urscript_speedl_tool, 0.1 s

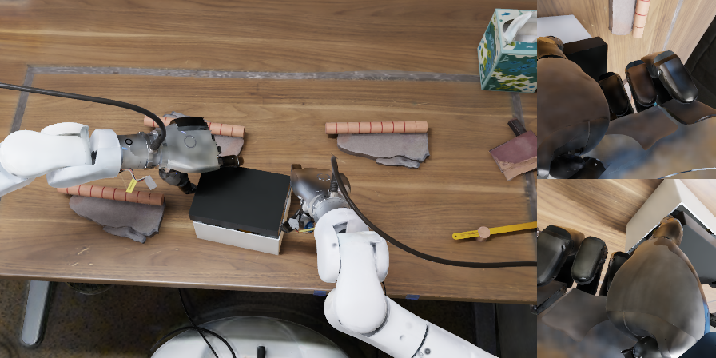R 43 1014 447, -21 98 2, -21 -2 -98, 75, tips -29 -126 242, -27 -212 243, -3 -143 149, 20 -139 146, 38 -145 136. L -106 1012 514, 15 97 20, 85 -23 48, 74, tips -29 121 243, -30 208 243, -4 148 149, 15 150 144, 34 154 132. Camera 1114, 0 90 44, 100 0 0

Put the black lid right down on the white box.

speedl(in_tool([-0.001, 0.029, -0.004, 0.09, 0.02, -0.05]), a=5) # right
rq_move(49) # right
set_thumb([0.000, 0.000, 0.000]) # right
set_index([0.000, 0.000, 0.000]) # right
set_middle([0.000, 0.000, 0.000]) # right
set_ring([0.000, 0.000, 0.000]) # right
set_little([0.000, 0.000, 0.000]) # right
speedl(in_tool([-0.021, -0.018, -0.011, -0.02, 0.08, 0.03]), a=5) # left
rq_move(48) # left
set_thumb([0.000, 0.000, 0.000]) # left
set_index([0.000, 0.000, 0.000]) # left
set_middle([0.000, 0.000, 0.000]) # left
set_ring([0.000, 0.000, 0.000]) # left
set_little([0.000, 0.000, 0.000]) # left
